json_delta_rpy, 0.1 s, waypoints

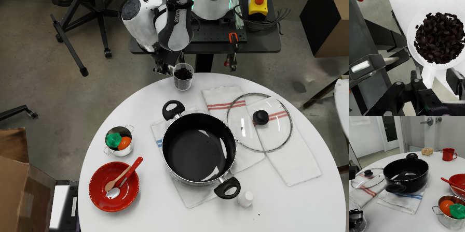R 242 -163 78, -9 34 -94, 88 -41 -24, 37. Camera 894 -162 947, -45 1 -89, 2 100 0

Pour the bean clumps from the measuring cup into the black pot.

{"arm": {"position": {"x": 8.2, "y": -11.8, "z": -3.1}, "rotation": {"roll": 1.1, "pitch": -8.5, "yaw": 7.0}, "grip": 0.45}}
